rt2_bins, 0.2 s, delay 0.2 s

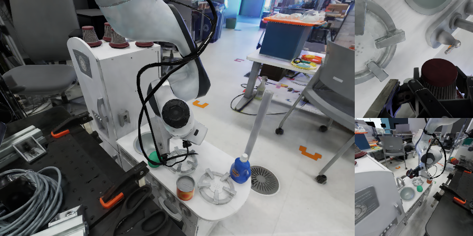R 672 44 94, 54 39 -75, 31 73 60, 52. Camera 232 -334 595, 59 56 -59, 70 -71 3

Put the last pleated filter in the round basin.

0 120 135 130 149 143 118 221
